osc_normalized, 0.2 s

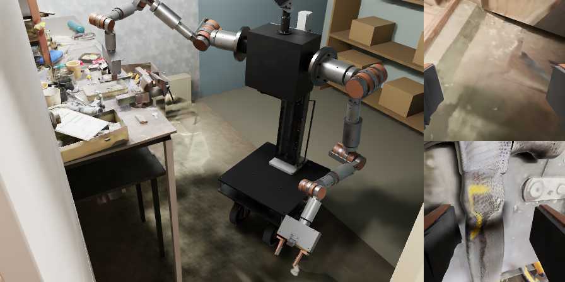R 598 -635 36, -10 -29 -95, -30 -90 31, 47. L 657 459 -385, 73 1 -68, 1 -100 0, 72. Base. Head -40 35. Camera 1558 868 788, -62 -55 -56, -66 75 0

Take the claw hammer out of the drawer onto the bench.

[0.004, 0.018, 0.072, 0.001, -0.001, -0.008, -0.29, 0.000, 0.000, 0.000, 0.000, 0.000, 0.000, -0.99, 0.000, 0.000, 0.000, 0.000, 0.000]
